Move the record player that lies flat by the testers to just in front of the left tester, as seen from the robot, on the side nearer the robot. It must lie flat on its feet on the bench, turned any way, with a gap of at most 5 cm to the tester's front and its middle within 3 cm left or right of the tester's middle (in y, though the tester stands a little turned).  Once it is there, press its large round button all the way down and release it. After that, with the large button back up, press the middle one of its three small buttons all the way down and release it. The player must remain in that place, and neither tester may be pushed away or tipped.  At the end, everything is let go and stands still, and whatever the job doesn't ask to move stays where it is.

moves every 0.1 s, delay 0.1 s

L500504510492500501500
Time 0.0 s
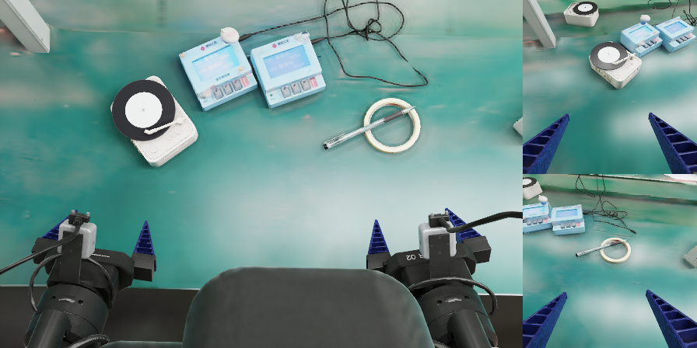C580 R555757282487558580598498517104e572693165 L444759281512559580599500486103e430695166

L500508519485500502500
L501502530485500502500
L501505529484499502500e480544565
L506504530487494502500e490538566
L511507527488490502500
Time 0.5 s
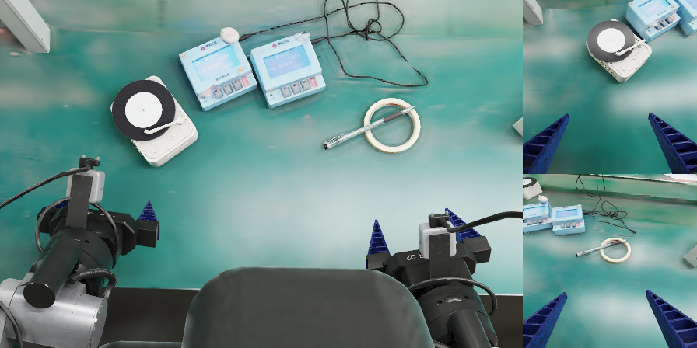C580 R555757282487558580598498517104e572693165 L444764292505581558600501491103e429713188

L521507524491487499500
L522507522494485499500e519516547
L523509519497484499500e514510538
L521508518499484501500
L524509514499483500500
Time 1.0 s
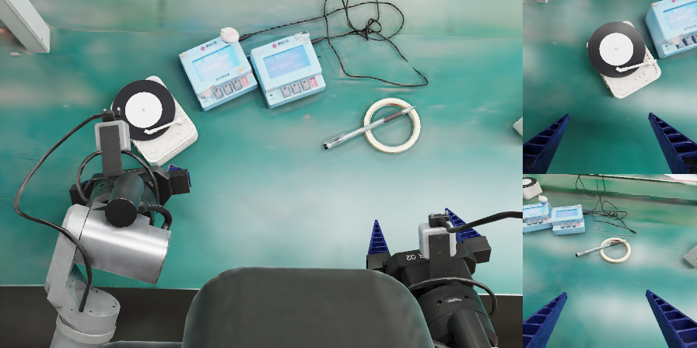C580 R555757282487558580598498517104e572693165 L452768301491586550598500518103e436723210

L523508512500484499500e519503526
L514505506500491499500e498501520
L510504506500493501500
L512505506499490501500
L516504505499490500500e508499520
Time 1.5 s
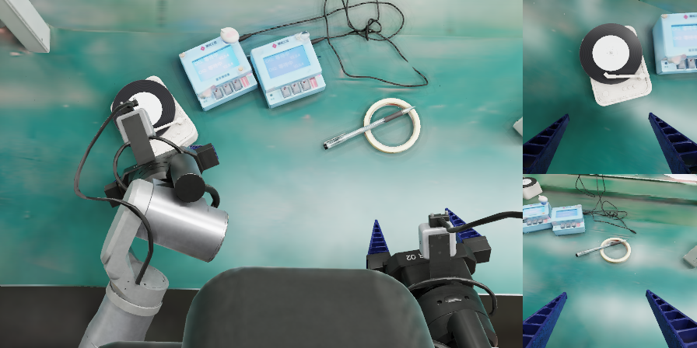C580 R555757282487558580598498517104e572693165 L460771306479586546591500541103e445724220

L508502503500494500500e493499518
L505502503500496501500
L506502502500495500500
L509502502500495500500e498498514
L506502501500495500500e492498517
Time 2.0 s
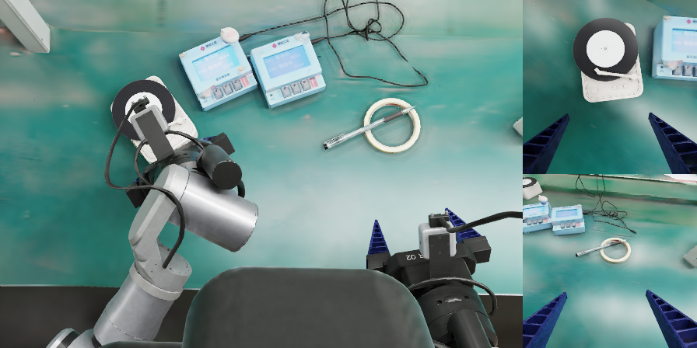C580 R555757282487558580598498517104e572693165 L465773307474587542585500553103e448723226

L504501502500497501500
L505501502500496501500
L506501502500496500500
L505501501e490497515
Le487498513
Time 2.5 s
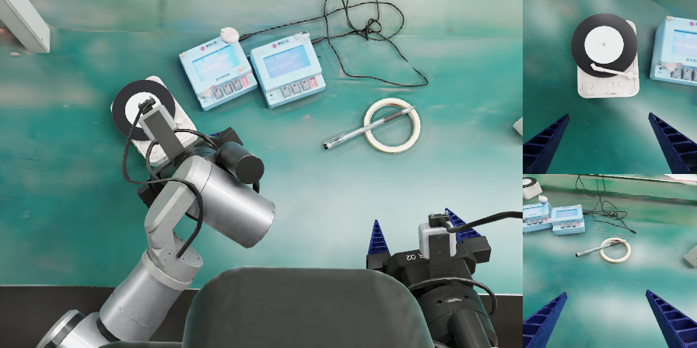C580 R555757282487558580598498517104e572693165 L468774307471587540581500559103e448723231

L498498502
hold
hold
L498509504
L495520506500499500500
L490524509
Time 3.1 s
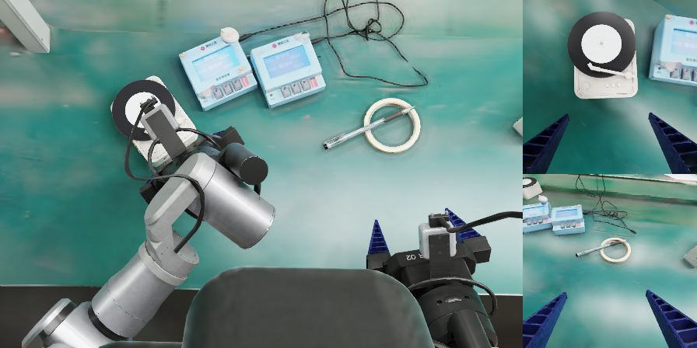C580 R555757282487558580598498517104e572693165 L467776308471587541581500559103e444722235

L488522511e484496515
L485518516e480494520
L484514519
L487510517
L486506515
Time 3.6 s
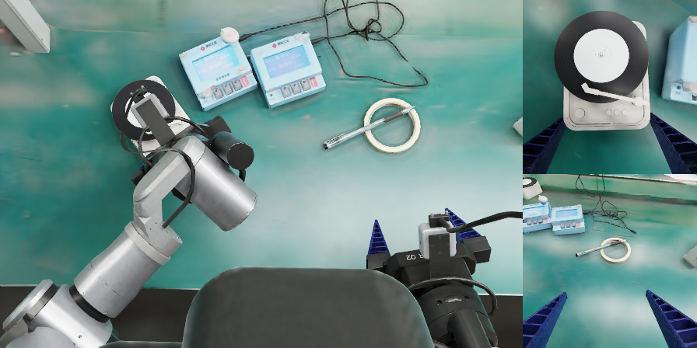C580 R555757282487558580598498517104e572693165 L462786315471587540580500560103e439720241

L490503511e488493515
L494502507e487493514
L497500505501501501481
L500500502500500500481
L500500500500500500488
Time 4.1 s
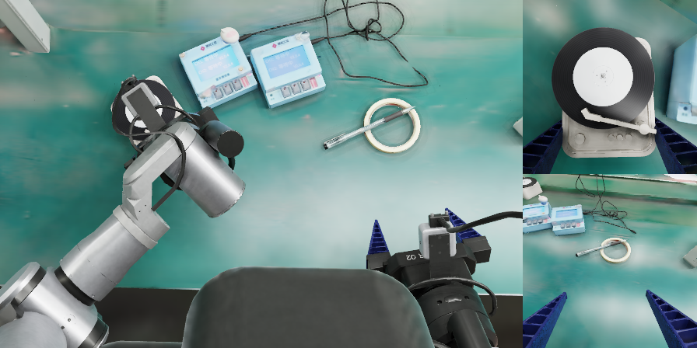C580 R555757282487558580598498517104e572693165 L458787319470587540580500560097e435718245

L500500500500500500488
L500500500500500500488
L500495500
L501491499
L504486495
L507483491
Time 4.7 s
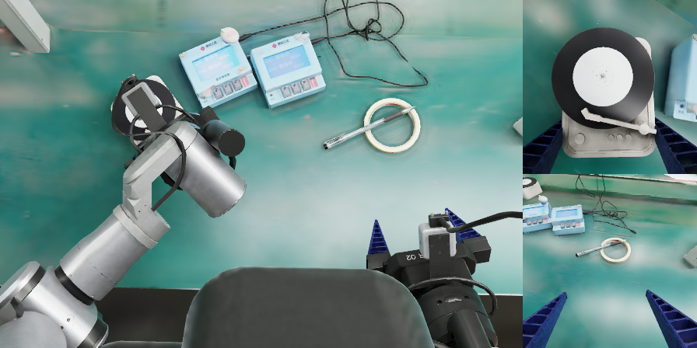C580 R555757282487558580598498517104e572693165 L459785319470587540580500560097e435718245

L505490494e495498503
L502497498e495497504
L498498501
L501498501
hold
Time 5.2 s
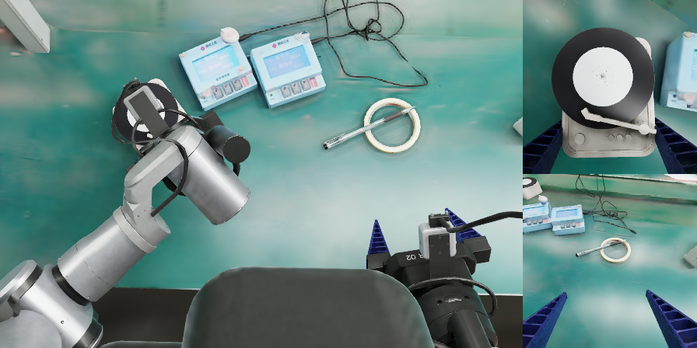C580 R555757282487558580598498517104e572693165 L460782317470587540580500560097e433718244

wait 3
L505499488500507500490
L511499476500514500490
L512501472500516500490
L513501477500517500490
L512501481500517500490
L512501483500517500490
